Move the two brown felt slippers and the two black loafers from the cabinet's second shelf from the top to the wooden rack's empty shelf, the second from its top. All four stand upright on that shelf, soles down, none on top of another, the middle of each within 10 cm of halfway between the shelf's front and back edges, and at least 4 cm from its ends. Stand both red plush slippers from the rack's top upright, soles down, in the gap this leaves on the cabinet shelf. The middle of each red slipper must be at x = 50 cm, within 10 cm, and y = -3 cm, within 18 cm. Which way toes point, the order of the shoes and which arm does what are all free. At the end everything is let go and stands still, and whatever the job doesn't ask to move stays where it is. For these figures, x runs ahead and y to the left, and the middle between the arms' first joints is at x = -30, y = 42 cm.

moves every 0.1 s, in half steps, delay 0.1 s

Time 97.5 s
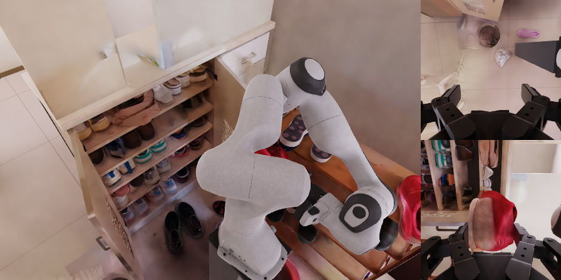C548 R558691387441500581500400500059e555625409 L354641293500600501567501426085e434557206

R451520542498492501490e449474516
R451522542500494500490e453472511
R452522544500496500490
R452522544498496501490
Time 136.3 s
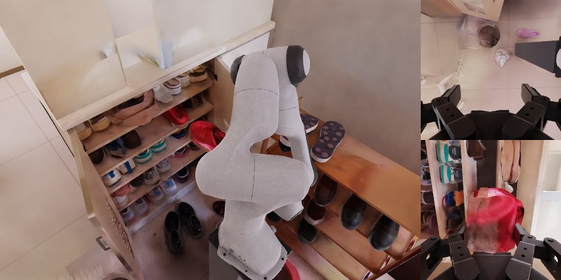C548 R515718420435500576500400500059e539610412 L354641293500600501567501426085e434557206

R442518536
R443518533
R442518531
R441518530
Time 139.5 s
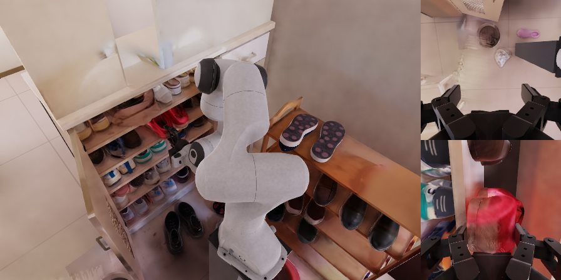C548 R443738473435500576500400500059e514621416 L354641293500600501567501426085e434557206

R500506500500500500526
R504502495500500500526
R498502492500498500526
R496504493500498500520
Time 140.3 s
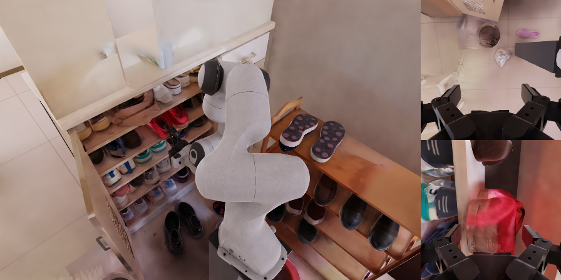C548 R443739473435500576500400500085e517623416 L354641293500600501567501426085e434557206

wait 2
R512504472490500506500
R523508445480500514500
R524506447482500513500
R515502459482500517500
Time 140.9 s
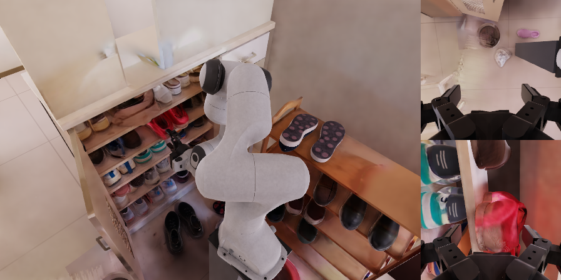C548 R446741466435503576506401509085e518623416 L354641293500600501567501426085e434557206

R505508460474498522500
R499514450470500524500
R501512453472502523500
R495508464472502523500
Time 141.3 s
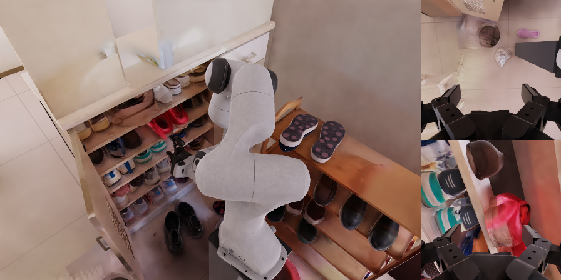C548 R447743456435507575521406527085e522623416 L354641293500600501567501426085e434557206

R492508466470500524500
R487506470470500524500
R485504474473502525500
R478500483473502525500
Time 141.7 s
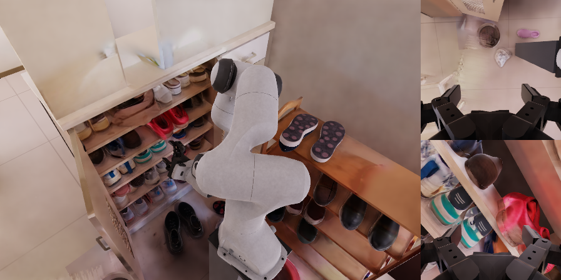C548 R445744449434512574540422548085e526624416 L354641293500600501567501426085e434557206

R473498486473502525500
R466492494473500525500
R463490500471500526500
R457486506471500526500
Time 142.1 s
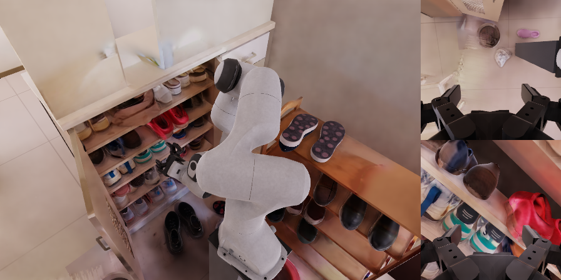C548 R439743447432513572552439560085e528626416 L354641293500600501567501426085e434557206

R455486510474502527500
R453484511474502527500
R457488509475500524500e496504500
R476492510485500513500e496498500
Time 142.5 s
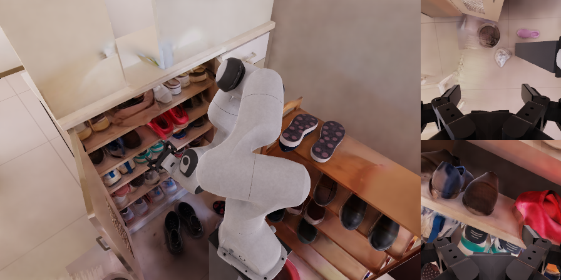C548 R429740448430514570562464569085e529626416 L354641293500600501567501426085e434557206

R481492507486500512500
R478494499484500516500
R473492502486500515500
R483496503490500510500
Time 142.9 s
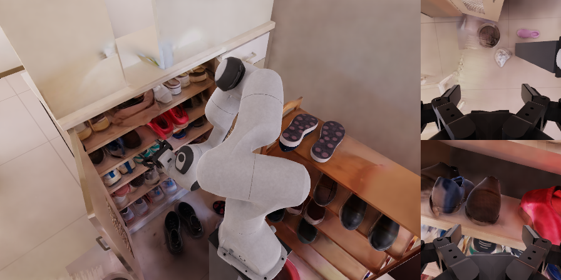C548 R425738449429514569566479572085e528626416 L354641293500600501567501426085e434557206

R490498499489500509500
R491496496488500511500
R486494496488500511500
R486498496486500512500
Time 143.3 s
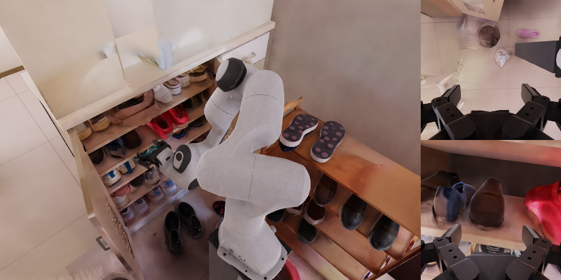C548 R422738448428514568567490573085e528628416 L354641293500600501567501426085e434557206

R492498498492500507500
R495498499496500505500
R498500497494500506500
R498498497496500505500
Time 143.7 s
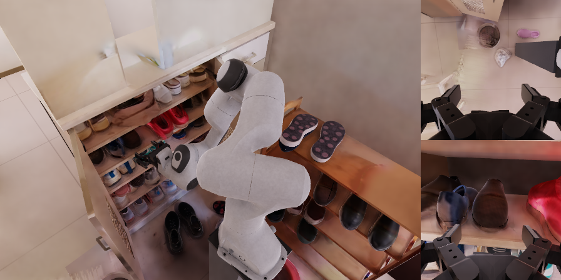C548 R420738448427514567568498573085e529629416 L354641293500600501567501426085e434557206

hold
hold
hold
hold
hold
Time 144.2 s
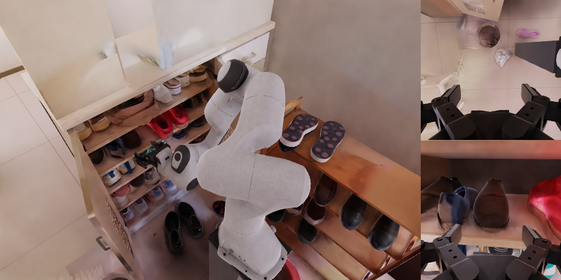C548 R420738447427514567568500573085e529629416 L354641293500600501567501426085e434557206

hold
hold
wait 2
R477506520500500500490
R456510539500500500490
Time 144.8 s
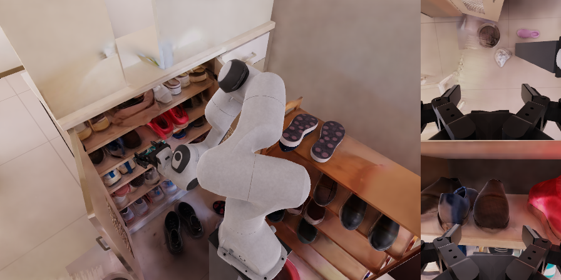C548 R420737448427514567568500573084e529630416 L354641293500600501567501426085e434557206

R452512541499500498493
R453510539
R456504544
R467504535
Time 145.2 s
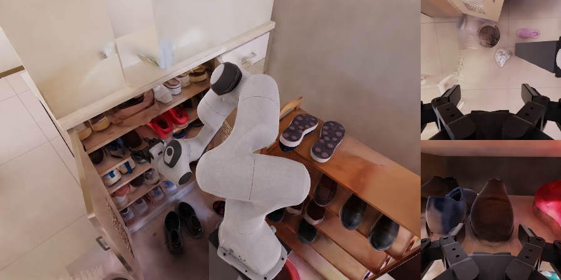C548 R410739457428514567568500573075e523632417 L354641293500600501567501426085e434557206

R490504527498490501500
R515504521498484501500
R523500531500482500505
R511496526500486500505
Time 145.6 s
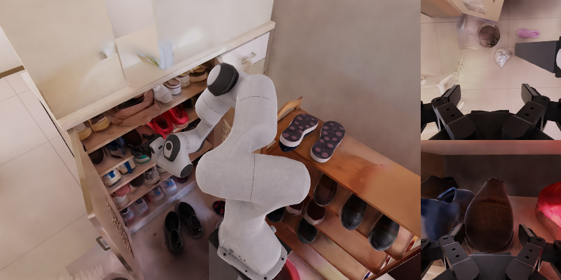C548 R410739462423515562563500578076e521632417 L354641293500600501567501426085e434557206

R484498509500492500508
R473502509500496500505
R466500513
R467500519
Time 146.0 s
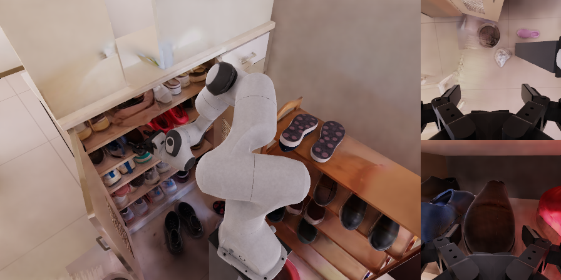C548 R408739465420514558558500581085e520631417 L354641293500600501567501426085e434557206

R471498522
R470498520e466500497
R479498512e470496496
R490500503500500500460
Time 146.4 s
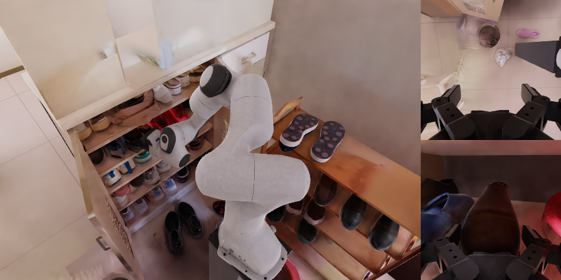C548 R402738469419514557558500581085e515632416 L354641293500600501567501426085e434557206

R501500502500500500460
R503498501498502501463
R498498501498500501472
R500498500500500500480
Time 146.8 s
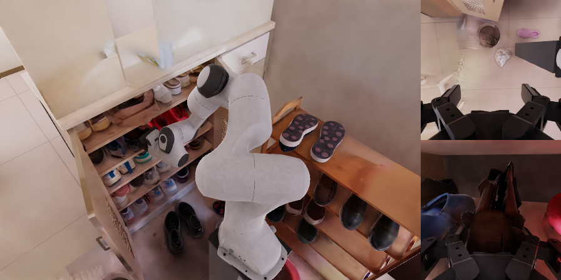C548 R402738469420515558558500581065e514632416 L354641293500600501567501426085e434557206

R498498501500500500481
R497500499500500500481
R497500499500500500481
hold
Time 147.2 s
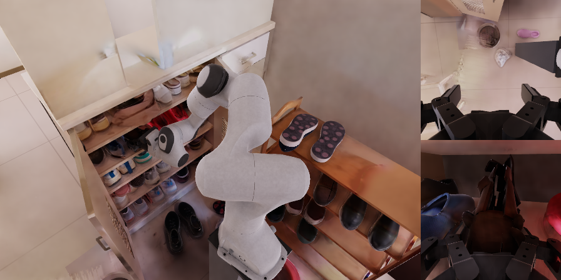C548 R402738469420515558558500581064e514632416 L354641293500600501567501426085e434557206

hold
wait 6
R514490492
R525482483498500497490
R528478481
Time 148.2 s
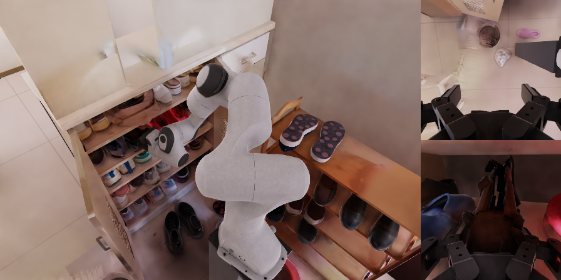C548 R403738468420515558558500581064e514631416 L354641293500600501567501426085e434557206

R521480485498500497490
R505492493
R500498496
hold
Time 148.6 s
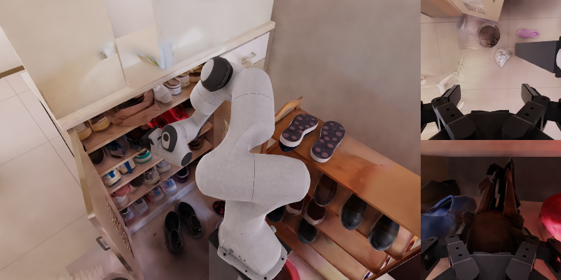C548 R406735466420518557558500581064e517626416 L354641293500600501567501426085e434557206

hold
hold
hold
hold
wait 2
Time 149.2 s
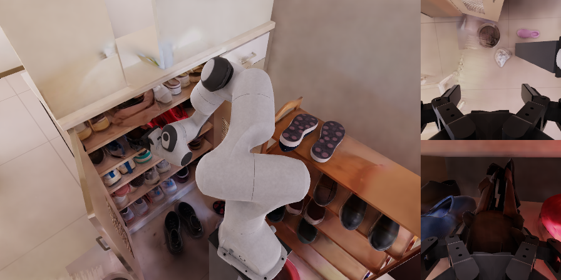C548 R406735466420518557558500581064e518625416 L354641293500600501567501426085e434557206

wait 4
R520498475495504496490
R537496453493510492490
R543492450495510491490
R542490457497508495490
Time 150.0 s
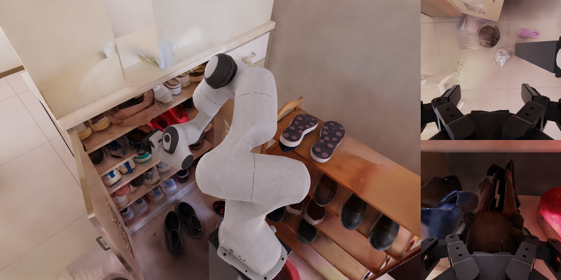C548 R411735460423522559561500579064e520623416 L354641293500600501567501426085e434557206

R542496457496506493490
R549494449496506493490
R553492448
R555494455499500498490
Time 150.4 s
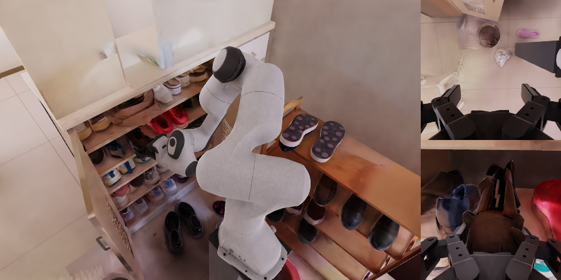C548 R421734448426528562564500577064e528617415 L354641293500600501567501426085e434557206

R555498455500496500490
R555498455500494500490
R556500456501494502490
R557502458501494502490
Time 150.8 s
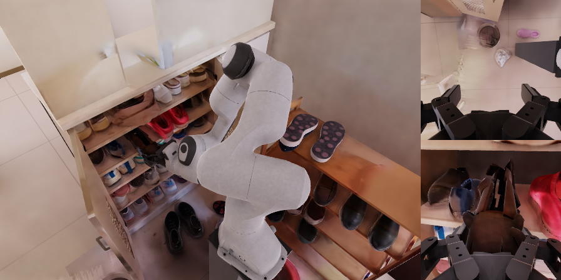C548 R430734440424528559562500579064e534614414 L354641293500600501567501426085e434557206

R559504461502494503490
R561506462504492502490
R560506463504492502490
R562508467502494503490
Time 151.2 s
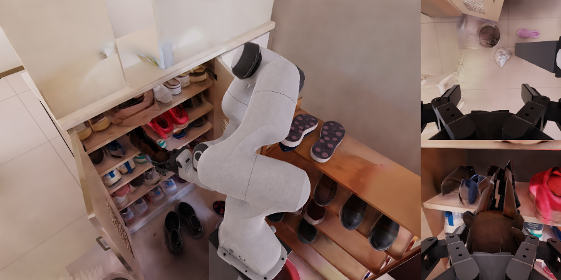C548 R442735431421526555557499582064e540613413 L354641293500600501567501426085e434557206

R562510471503494501490
R566512474503494501490
R566512478503496501490
R567512480504496502490
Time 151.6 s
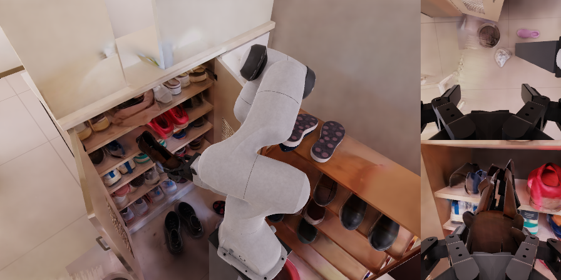C548 R456738424418524552553498585064e547613411 L354641293500600501567501426085e434557206

R567514480504496500490
R567514480504500500490
R565514481
R567516480504502500490e516510495
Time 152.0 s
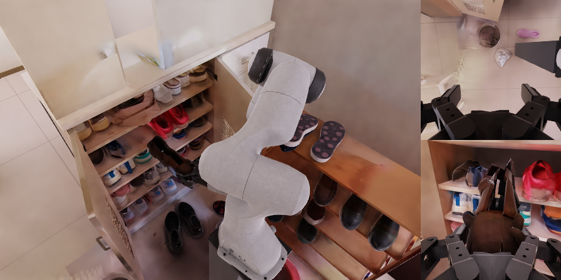C548 R468741420418524552552496585064e553614409 L354641293500600501567501426085e434557206

R568516481504504500490e518510494
R566514482504506500490
R564514479503504498490
R570514480503506498490
